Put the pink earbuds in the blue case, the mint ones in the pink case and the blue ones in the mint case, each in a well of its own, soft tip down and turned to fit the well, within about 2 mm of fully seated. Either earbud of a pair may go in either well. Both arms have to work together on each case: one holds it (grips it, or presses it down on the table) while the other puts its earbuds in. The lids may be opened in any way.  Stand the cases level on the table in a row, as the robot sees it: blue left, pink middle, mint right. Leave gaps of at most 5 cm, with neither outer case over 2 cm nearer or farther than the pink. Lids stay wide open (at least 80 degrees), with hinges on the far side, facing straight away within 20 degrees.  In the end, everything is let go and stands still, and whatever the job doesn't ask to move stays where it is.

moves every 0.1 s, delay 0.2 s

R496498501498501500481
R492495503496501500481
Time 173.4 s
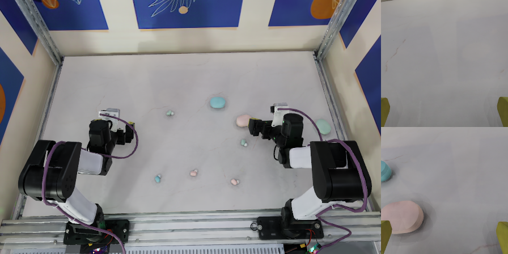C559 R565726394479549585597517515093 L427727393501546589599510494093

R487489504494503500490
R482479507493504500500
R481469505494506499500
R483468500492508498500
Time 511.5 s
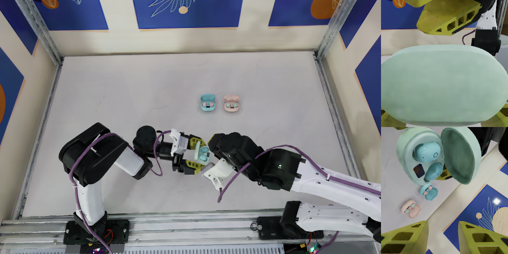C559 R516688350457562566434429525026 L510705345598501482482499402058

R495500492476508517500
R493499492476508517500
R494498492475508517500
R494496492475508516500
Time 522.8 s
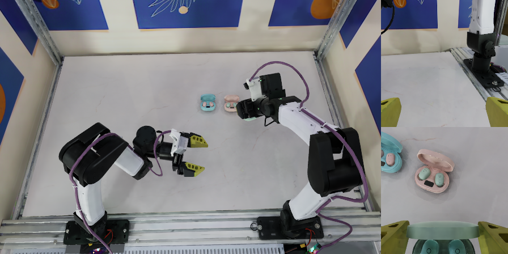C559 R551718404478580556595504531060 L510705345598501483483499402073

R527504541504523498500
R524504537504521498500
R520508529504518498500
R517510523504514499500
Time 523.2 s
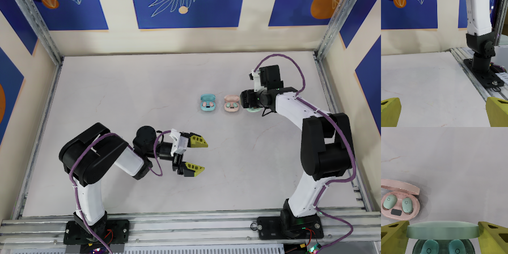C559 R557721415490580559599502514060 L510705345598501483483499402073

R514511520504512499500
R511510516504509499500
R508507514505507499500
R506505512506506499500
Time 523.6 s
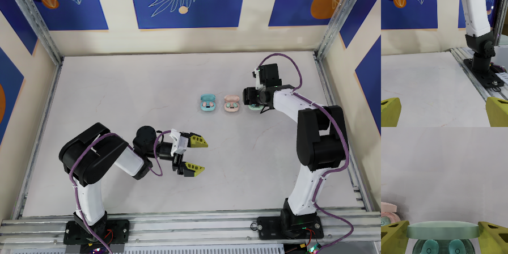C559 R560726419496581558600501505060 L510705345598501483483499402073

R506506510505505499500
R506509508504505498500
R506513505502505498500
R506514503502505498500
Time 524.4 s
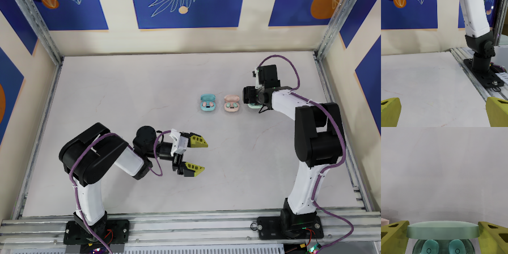C559 R560727422497579562600501504060 L510705345598501483483499402073

R505511499501504499500
R505510499500504499500
R505510499500504499500
R505509499500504498500
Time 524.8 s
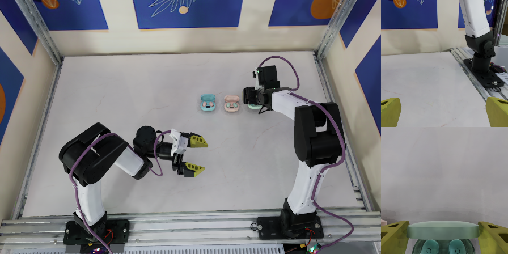C559 R560728422497578562600502503060 L510705345598501483483499402073

R504507499500503498500
R502502500
R500499501
hold
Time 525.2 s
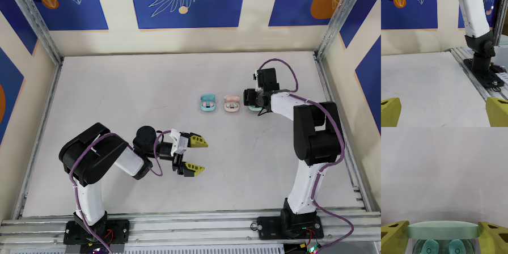C559 R562730421500579562600500500060 L510705345598501483483499402073

hold
hold
R499500500500499500514
R500500500500499500512
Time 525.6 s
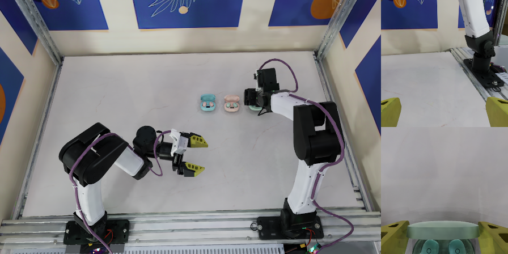C559 R562730422501578562600500499060 L510705345598501483483499402073

R500500500500499500507
hold
hold
hold
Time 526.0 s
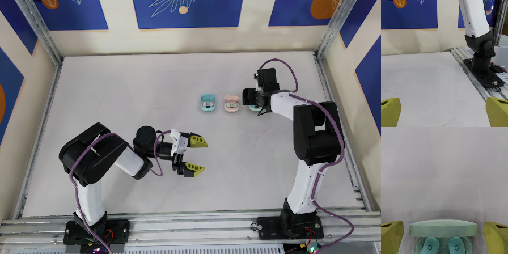C559 R562730422501578562600500499071 L510705345598501483483499402073

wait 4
R499494499
R498487499
R499480499
R499473499
R499457500
R498441502
R499428496503500501500
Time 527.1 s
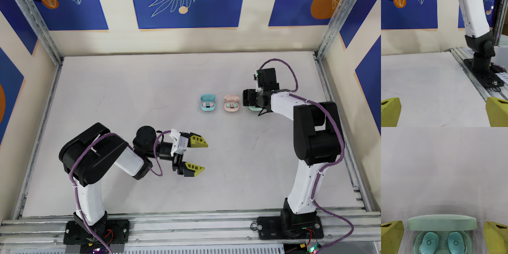C559 R562730421501580560600499499071 L510705345598501483483499402073

R500424489503500501500
R500435483
R501448481
R500467484
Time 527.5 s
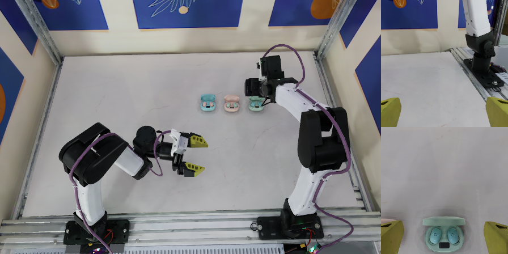C559 R562711421501577563600500499071 L510705345598501483483499402073

R500479488
R499483492
R498481495
R498480497
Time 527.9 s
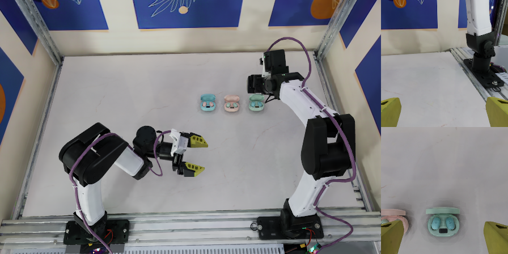C559 R563708418501579561600499499071 L510705345598501483483499402073

R498479498
R498480499503500501500
R498484499
R498492499
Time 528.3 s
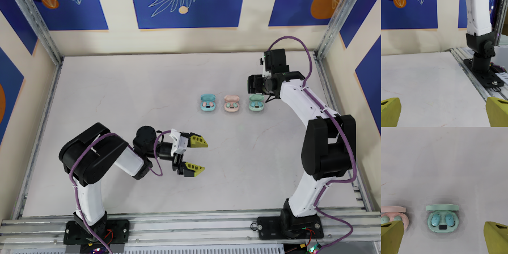C559 R563705417501579561600499499071 L510705345598501483483499402073

hold
R499503500
R500503500
R500502501
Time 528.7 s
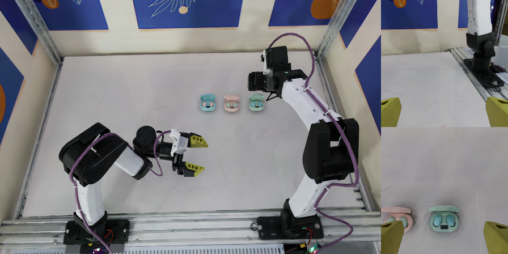C559 R562702417501578562600500500071 L510705345598501483483499402073

R500502501
R500502501
R500502501
R500502501
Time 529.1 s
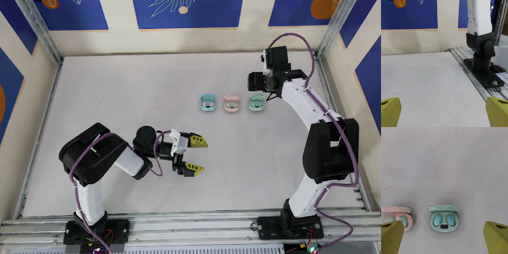C559 R562702417501578562600500499071 L510705345598501483483499402073

R500502501
R500502501
R500502501
R500502501
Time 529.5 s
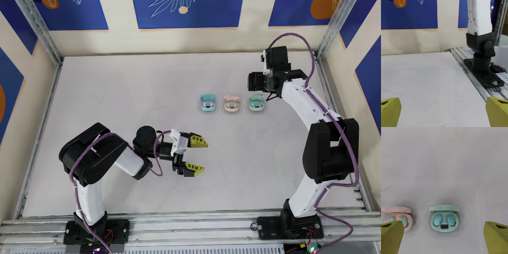C559 R562702417501578562600500499071 L510705345598501483483499402073

R500502501
R500502501
R500502501
R500502501
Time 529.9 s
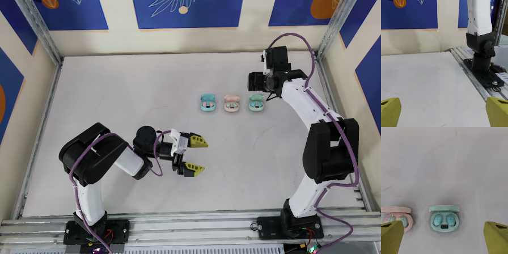C559 R562702417501578562600500499071 L510705345598501483483499402073

R500502501
R500502501
done
